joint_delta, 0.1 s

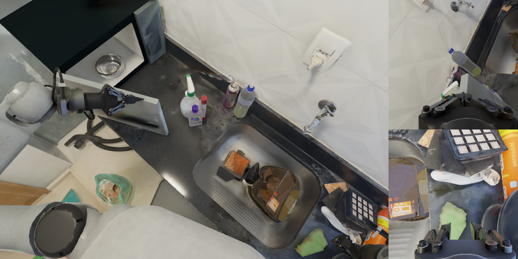R joints -67 -65 -24 126 144 -22 -6, 213 -511 119, 10 -9 -99, -39 -92 5, 36. L joints 148 -20 -130 -127 -39 -1 48, 387 262 324, 59 -65 -47, -73 -18 -66, 0. Camera 123 -26 935, 34 14 -93, 37 -93 0

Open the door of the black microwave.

R500500500500500500500499 L489472513486493486519500
